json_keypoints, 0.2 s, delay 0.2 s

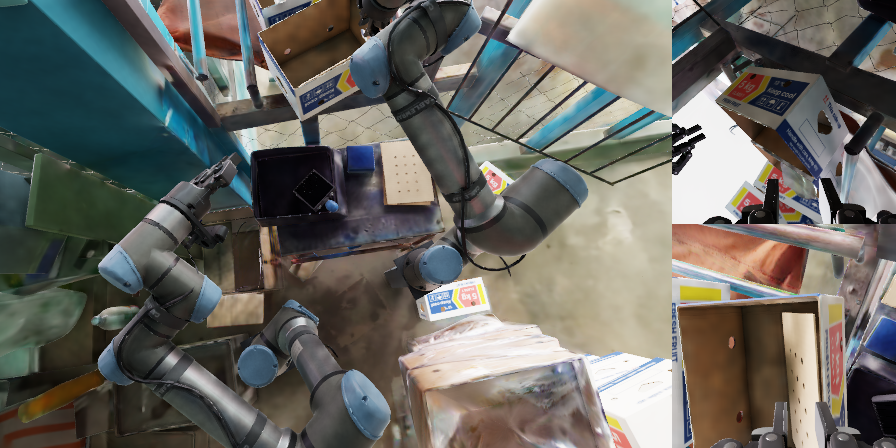R 576 -331 1193, 35 -2 -94, -94 -1 -35, 22. L 432 81 1181, 51 -74 -43, 40 65 -65, 30. Camera 83 9 1886, 17 -9 -98, -47 -88 0
{"right": {"points": [533.9, -329.3, 1305.0, 595.4, -331.2, 1199.9, 556.5, -331.5, 1185.3]}, "left": {"points": [370.6, 170.5, 1233.2, 441.7, 97.7, 1164.8, 421.8, 65.0, 1197.4]}}

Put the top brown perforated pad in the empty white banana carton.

{"right": {"points": [530.3, -328.2, 1319.0, 591.8, -330.3, 1213.9, 552.2, -330.6, 1199.2]}, "left": {"points": [370.8, 170.6, 1233.0, 441.9, 97.7, 1164.6, 422.1, 65.2, 1197.1]}}
